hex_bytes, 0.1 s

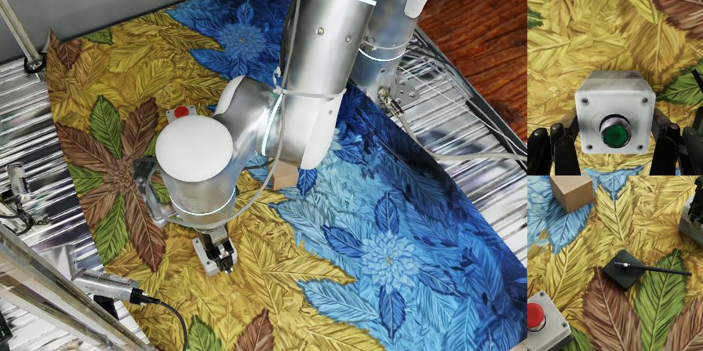R -70 926 296, 0 100 0, -49 0 87, 71. Camera 987, 3 89 45, 100 -4 0

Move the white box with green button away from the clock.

800800800800800800013
